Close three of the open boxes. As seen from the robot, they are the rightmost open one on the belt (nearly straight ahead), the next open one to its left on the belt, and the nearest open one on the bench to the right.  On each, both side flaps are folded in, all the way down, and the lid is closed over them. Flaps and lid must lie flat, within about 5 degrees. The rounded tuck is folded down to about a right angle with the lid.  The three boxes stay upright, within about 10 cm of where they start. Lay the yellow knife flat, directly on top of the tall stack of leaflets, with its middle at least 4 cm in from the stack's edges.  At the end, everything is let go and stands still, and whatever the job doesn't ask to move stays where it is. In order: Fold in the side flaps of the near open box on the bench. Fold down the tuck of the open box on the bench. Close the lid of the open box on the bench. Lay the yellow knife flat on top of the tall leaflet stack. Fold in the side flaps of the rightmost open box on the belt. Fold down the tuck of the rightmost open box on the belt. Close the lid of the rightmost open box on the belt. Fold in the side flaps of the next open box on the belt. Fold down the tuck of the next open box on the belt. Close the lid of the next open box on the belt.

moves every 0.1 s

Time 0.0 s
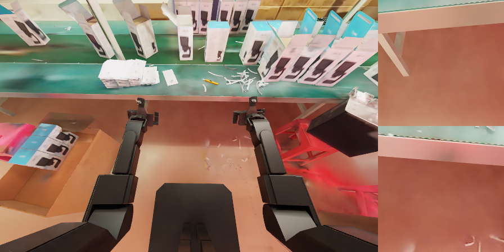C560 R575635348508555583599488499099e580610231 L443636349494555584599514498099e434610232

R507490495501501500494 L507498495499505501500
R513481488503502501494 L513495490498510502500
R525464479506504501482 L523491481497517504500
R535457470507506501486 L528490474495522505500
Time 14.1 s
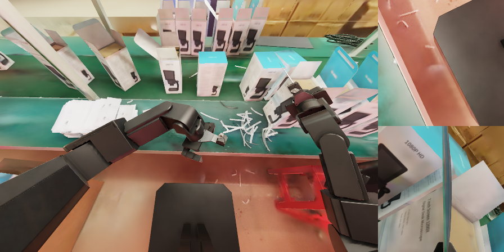C560 R602584336525520595560420501002e609593217 L514613286542588478455500411099e421582279

R502501502
R502500503
R502500503
R501495502
R500490502
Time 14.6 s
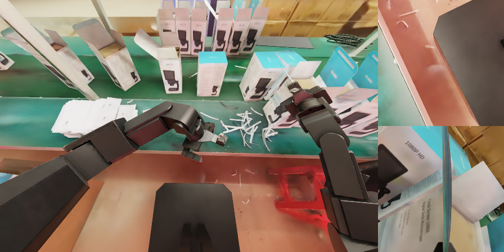C560 R602584336525521594560420502002e609593218 L514613286542588478455500411099e421582279

R498487501
R496487500
R496489499
R496488499
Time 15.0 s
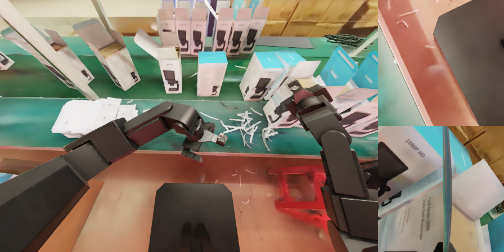C560 R602584337526523594560420503002e609593219 L514613286542588478455500411099e421582279

R496489499
R496489499
R497489499
R496489499
R496489499503499499499
R497490499
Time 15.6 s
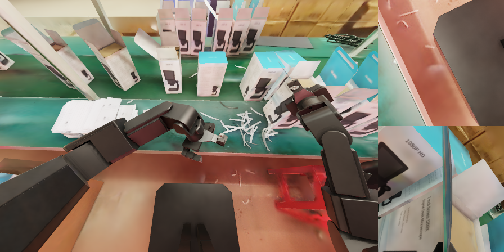C560 R602583336526523594560420503002e609593219 L514613286542588478455500411099e421582279

R498492500
R498493500
R499496500
R500497500
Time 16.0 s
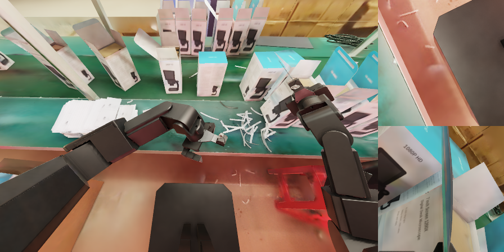C560 R601582336525522594560420502002e609593219 L514613286542588478455500411099e421582279

R501498500
hold
hold
R498503500
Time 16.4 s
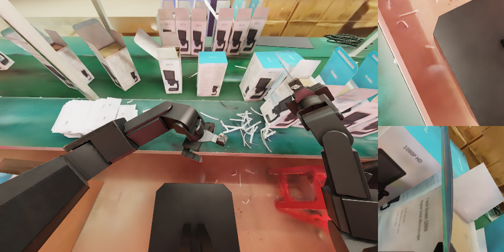C560 R601581336526521594559419502002e609593219 L514613286542588478455500411099e421582279

R494507500
R490513499
R489519499
R493519499
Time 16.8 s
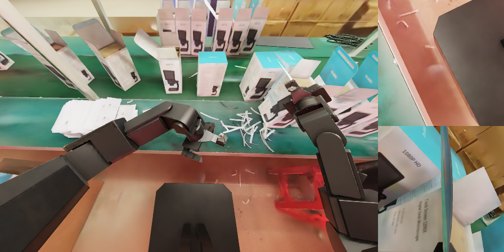C560 R599582337526518595557418500002e608594219 L514613286542588478455500411099e421582279

R496519499497500502499
R500518499496501502519
R501518499496501501519
R501518499496501501515
